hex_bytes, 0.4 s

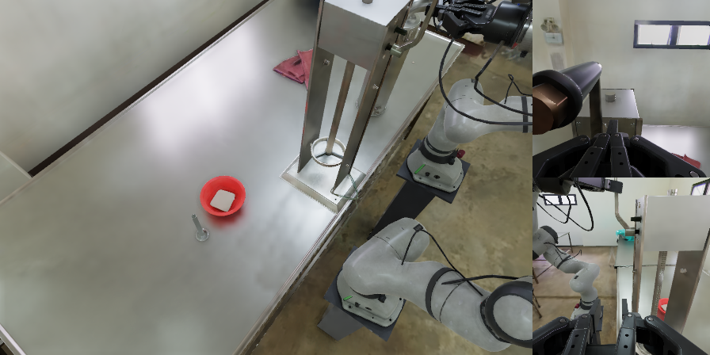R 489 574 830, -61 28 -74, -77 0 64, 30. L 345 417 663, -77 17 61, 62 -1 79, 0. Camera 1198, -1 85 52, 100 1 0

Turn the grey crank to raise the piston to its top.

800800800800800800A897BF58A80E800800800FFF
